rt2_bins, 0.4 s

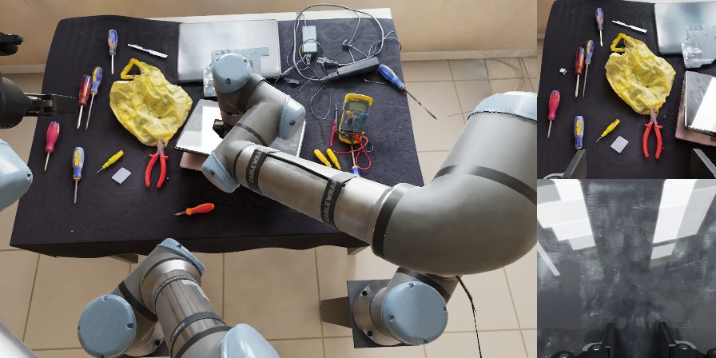R 443 40 104, 0 0 -100, -25 -97 0, 42. L 373 366 414, 47 0 -89, -1 -100 -1, 88. Camera 23 -15 953, 35 -1 -94, -4 -100 0

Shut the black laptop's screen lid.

0 126 129 111 128 128 128 134 128 128 128 128 128 128 0
